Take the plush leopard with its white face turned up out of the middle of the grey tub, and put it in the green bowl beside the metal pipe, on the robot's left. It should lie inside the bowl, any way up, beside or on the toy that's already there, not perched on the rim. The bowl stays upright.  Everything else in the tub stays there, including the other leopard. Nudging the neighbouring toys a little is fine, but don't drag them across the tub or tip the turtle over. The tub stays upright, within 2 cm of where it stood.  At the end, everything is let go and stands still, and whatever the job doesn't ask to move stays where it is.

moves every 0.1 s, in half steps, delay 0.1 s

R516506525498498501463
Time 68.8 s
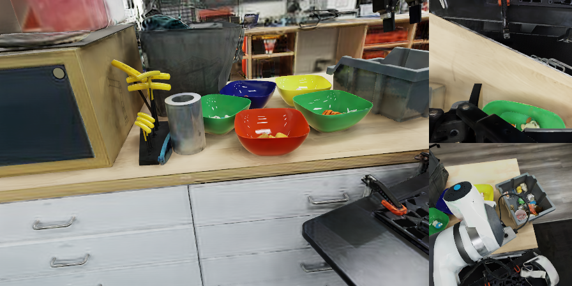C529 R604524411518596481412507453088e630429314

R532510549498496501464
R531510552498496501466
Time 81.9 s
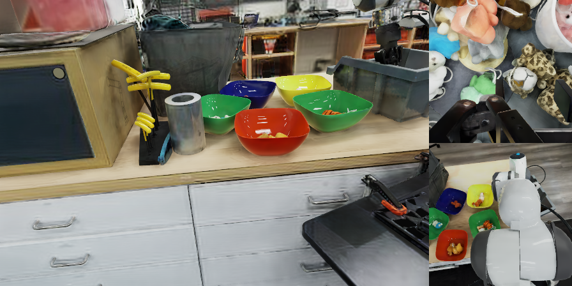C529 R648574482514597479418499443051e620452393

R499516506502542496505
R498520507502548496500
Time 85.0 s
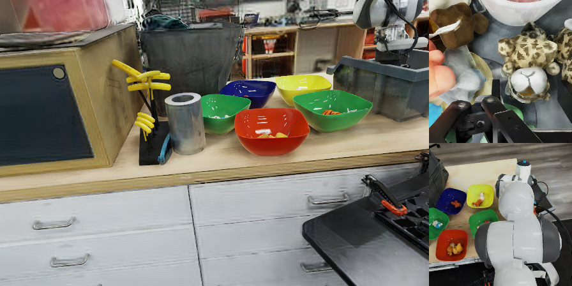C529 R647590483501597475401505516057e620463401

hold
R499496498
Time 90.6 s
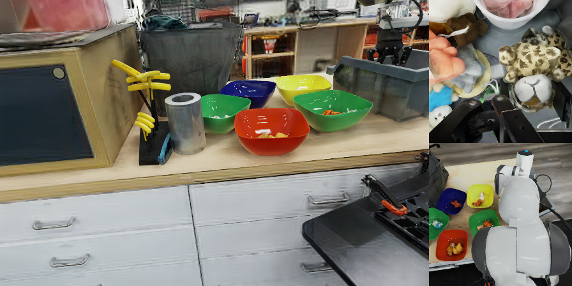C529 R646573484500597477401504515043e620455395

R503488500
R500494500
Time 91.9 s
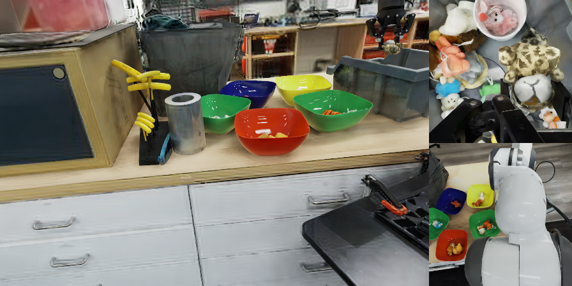C529 R640546483502597475401505512043e618446386

R406466475500474503490
R432490476500480503490
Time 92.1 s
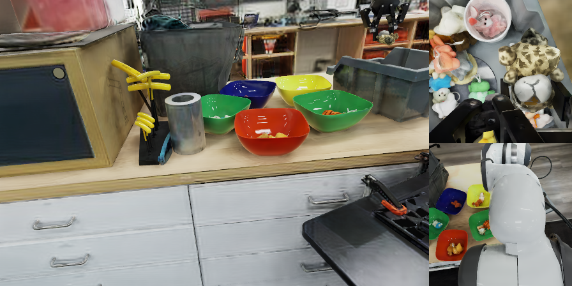C529 R633540482504597476400505506043e617443383

R434502475500480503490
R430508473501480504490
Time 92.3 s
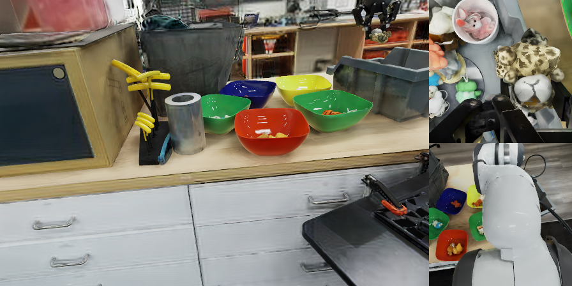C529 R627539481505597476400506501043e615442381

R416510471501478504490
R430508477502482503490
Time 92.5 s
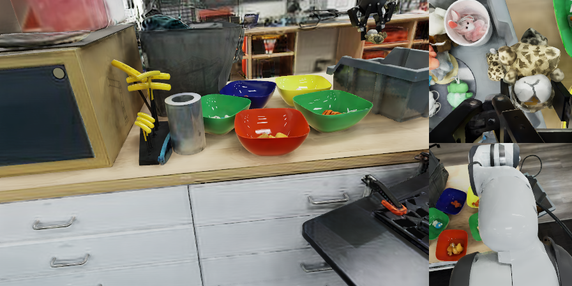C529 R622539479506597475400505497043e614442380

R426508478502480503490
R424508479505480504490
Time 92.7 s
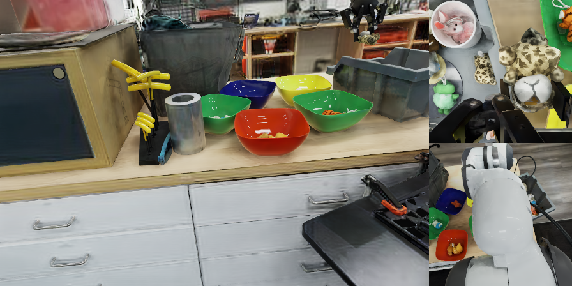C529 R616539478507596475400505493043e613441379

R413510478505478504490
R432510483505482504490
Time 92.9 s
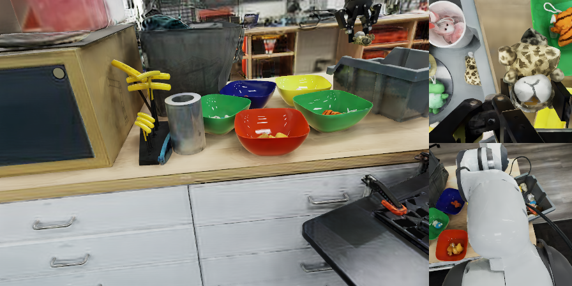C529 R611539476508596474401505488043e612440378

R429510486505482504490
R425512486506482505490
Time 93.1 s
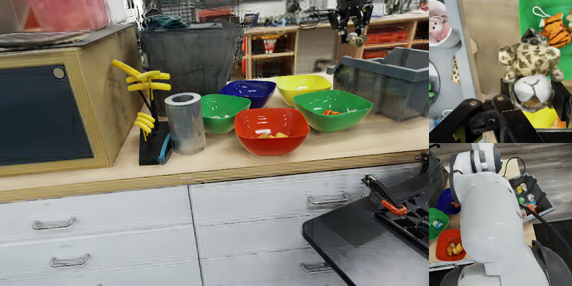C529 R605539474509596474401504484043e610440377

R414512485506480505490
R432512489508482504490
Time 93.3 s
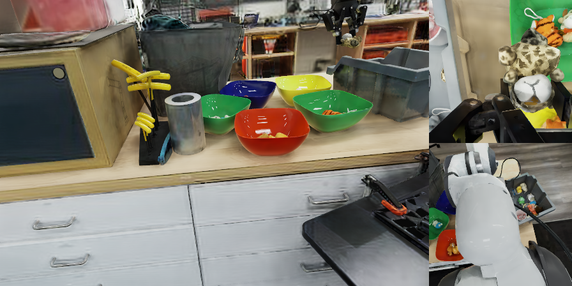C529 R599539473509596474402504480043e609440377

R428512487508482504490
R425512486508482504490
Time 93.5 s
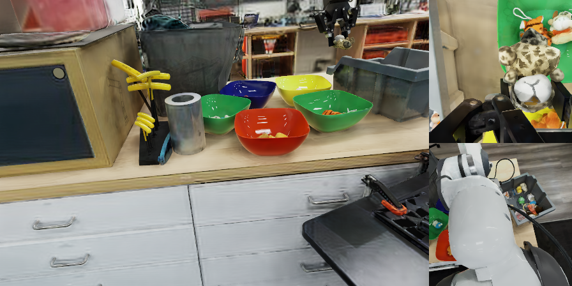C529 R593540472510596475403503475043e608440376

R412512483506480505490
R430510487505484504490
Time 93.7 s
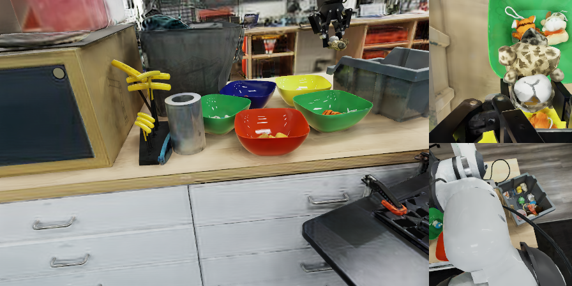C529 R588540471510596475404503472043e607439375

R426512488505482504490
R424512489505482504490
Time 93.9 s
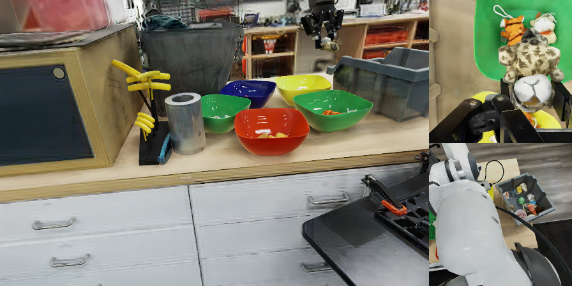C529 R582540469511596476406503467043e605439375

R413514488506480505490
R430514493506484505490
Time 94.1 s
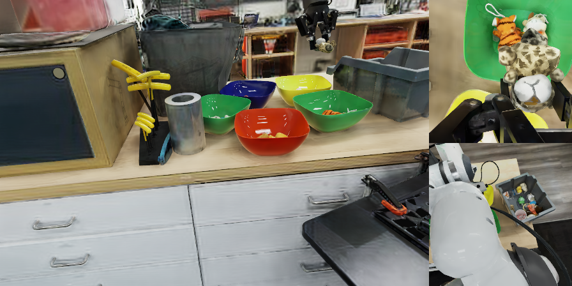C529 R577540468512596476407503464043e604439374

R425514494505482504490
R421516494505482504490
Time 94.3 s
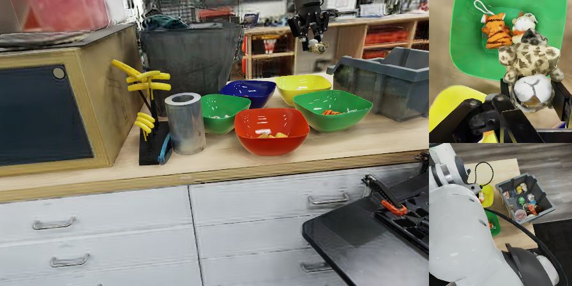C529 R571540466513596477409502460043e603439374

R410518493505480504490
R426518501505484504490
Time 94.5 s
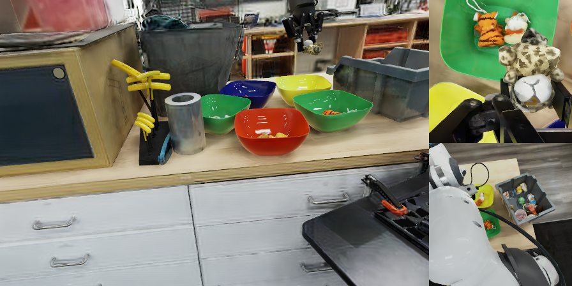C529 R566540464513596477410502456043e601439373

R421518504505482504490
R415518506506482505490
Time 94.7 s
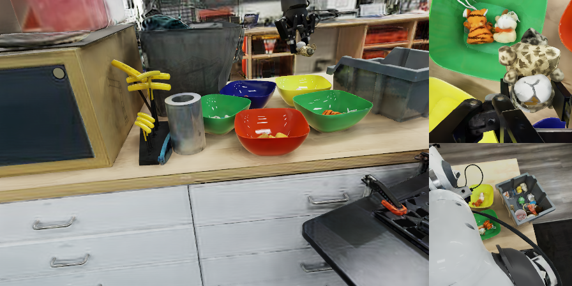C529 R561541462514597478412502452043e600440373

R402518506505480506490
R420516510504484505490
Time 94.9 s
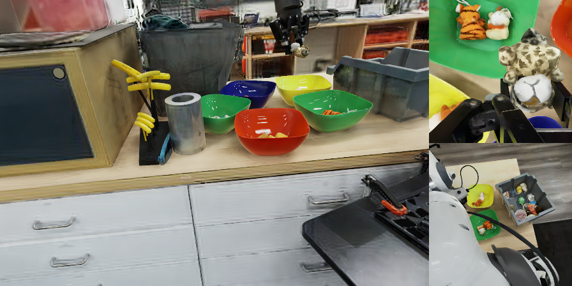C529 R556541461515597479414502449043e598440373

R417518510504482505490
R413518508504480505490
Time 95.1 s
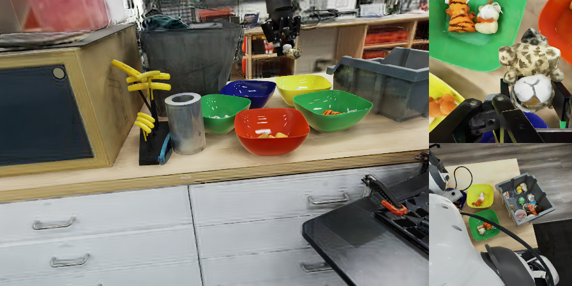C529 R550541460515597480416502445043e597441373

R402518503504478505490
R419518506502482503490
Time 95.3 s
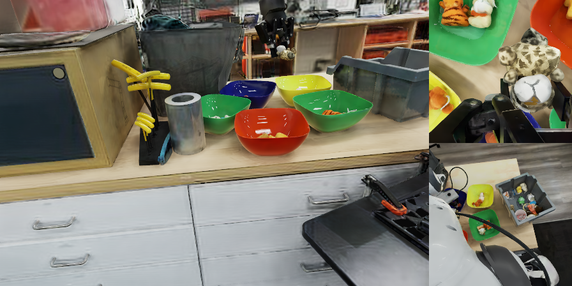C529 R545542459516597481419502442043e595442374

R416520505501482504490
R414524505501480504490
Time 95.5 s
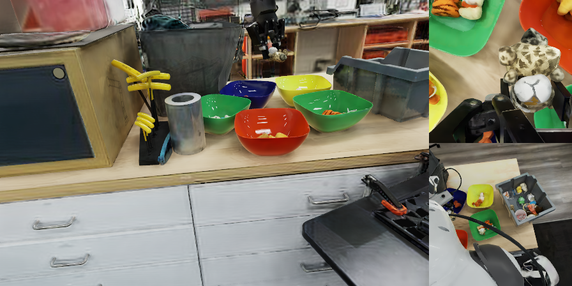C529 R538542458516597482421502438043e593443374

R403526500501478504490
R421522502500482503490
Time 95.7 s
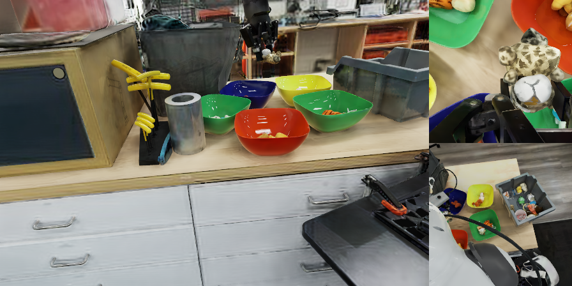C529 R533543457516597483423502436043e590445375

R418526501498480504490
R417530500498480504490
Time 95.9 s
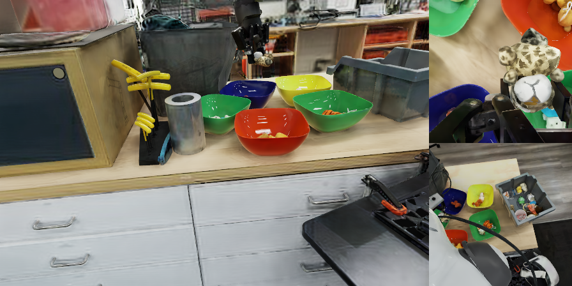C529 R527544456517597484426502433043e588446376

R408534497498476504490
R426530501498480504490
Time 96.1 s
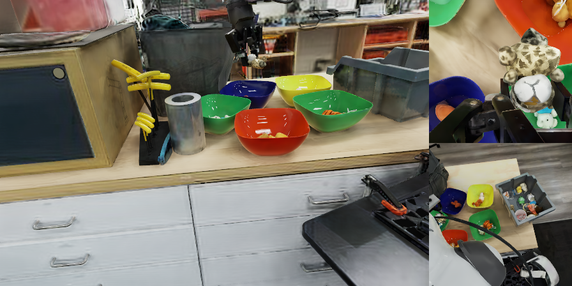C529 R522546455517597485429502430043e586448377

R422536499497482502490
R424538499497486502490
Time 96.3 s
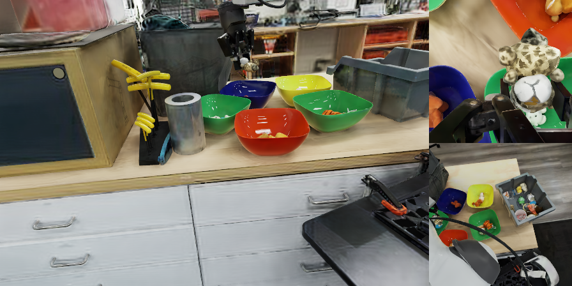C529 R517548454518597486432502427043e583451378

R423540500497488502490
R428538501498490504490
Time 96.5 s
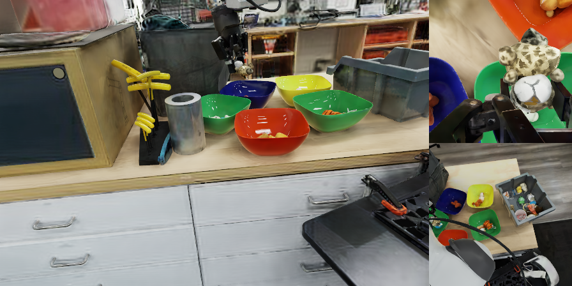C529 R512550453518597486434502425043e581453378

R438536504498492504490
R448532504
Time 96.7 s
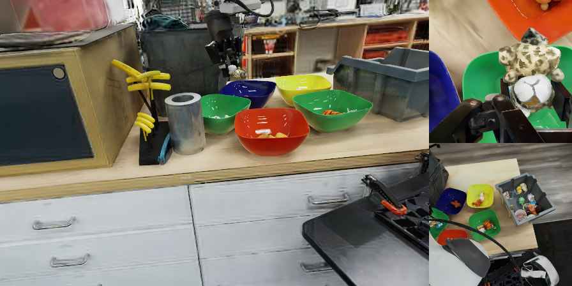C529 R507552452518597486435501424043e578456379

R456528505
R462526506
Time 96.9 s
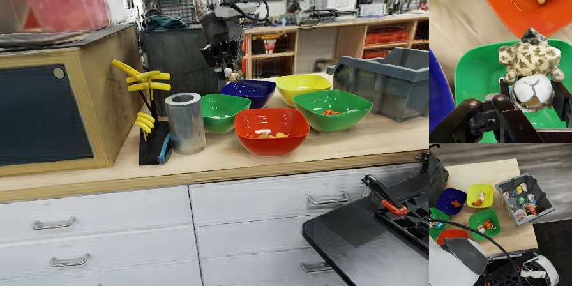C529 R505554452518597487436501423043e576458380

R465524504
R468522504
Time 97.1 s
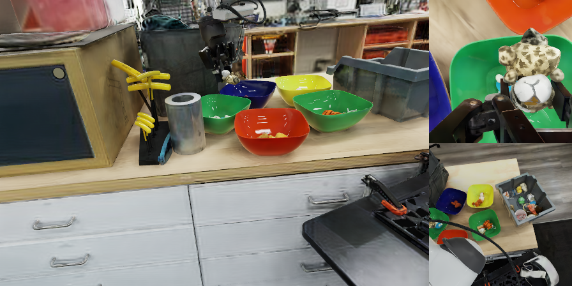C529 R503555452518597487437501423043e575459381

R470520503
R470520503
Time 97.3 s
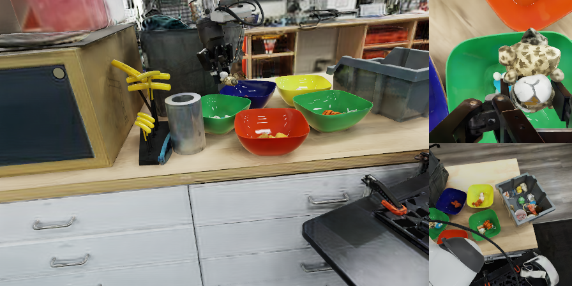C529 R501556451518597487437501423043e574460381

R472518503
R477516502
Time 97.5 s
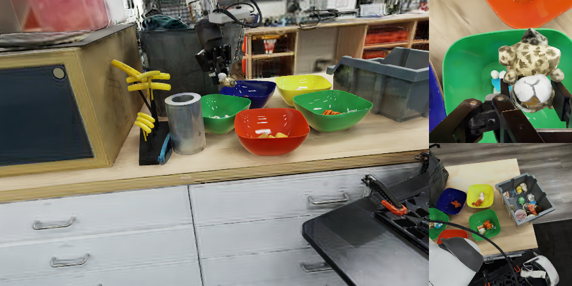C529 R500557451518597487437501423043e574461381

R482514503
R485512504
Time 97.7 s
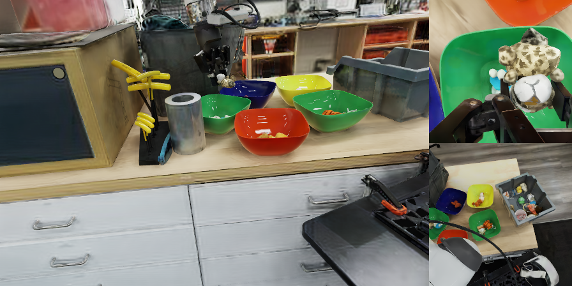C529 R499557451518597487437501423043e573462381

R488510504
R488510504
